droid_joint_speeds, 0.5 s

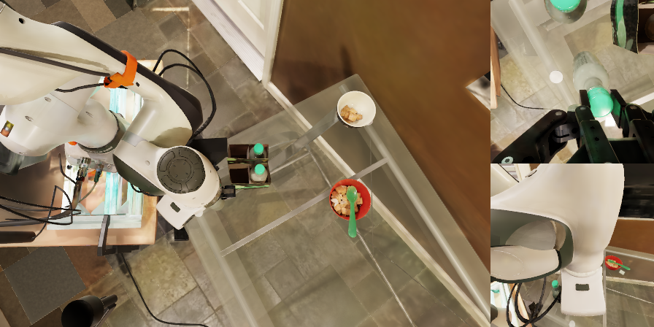R joints -29 -23 -3 -163 -1 142 58, 301 -184 162, 1 1 -100, 100 3 1, 26. Camera 389 -272 956, 0 21 -98, 100 -1 0

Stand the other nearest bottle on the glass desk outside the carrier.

[0.00, -0.01, 0.01, 0.01, 0.00, -0.03, -0.01, 0.36]
